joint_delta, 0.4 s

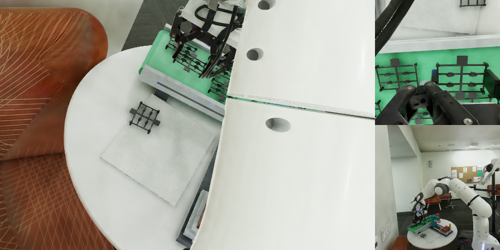R joints -7 46 -23 -92 22 134 -3, 619 -311 89, 0 0 -100, 61 80 1, 62. Camera 0 197 702, 52 -50 -69, -30 -86 40

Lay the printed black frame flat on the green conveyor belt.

R488538512537496502479459
